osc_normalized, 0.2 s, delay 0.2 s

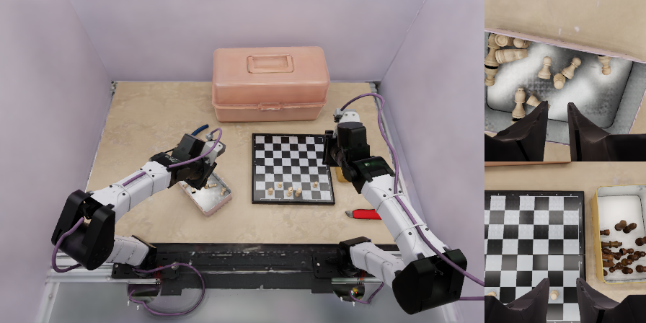R 302 -260 180, 76 -2 -65, -1 -100 1, 28. L 260 144 76, 39 -30 -87, -61 -79 -1, 21. Camera -162 13 956, 49 0 -87, -1 -100 0

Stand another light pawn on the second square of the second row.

[0.000, 0.000, 0.000, 0.000, 0.000, 0.000, 0.35, 0.007, -0.003, -0.043, -0.005, 0.006, 0.000, 0.56]
